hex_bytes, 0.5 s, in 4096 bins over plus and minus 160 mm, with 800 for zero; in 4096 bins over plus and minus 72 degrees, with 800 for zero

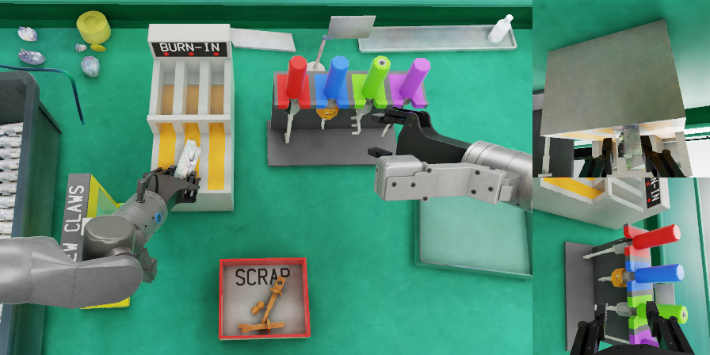R 168 556 290, -55 60 58, -1 -70 72, 41. L -126 718 296, 19 71 68, -96 0 27, 29. Camera 838, 2 93 38, 100 -2 0

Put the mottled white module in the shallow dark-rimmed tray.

81973383786C84D8416B57857F677E8067FE808FFF
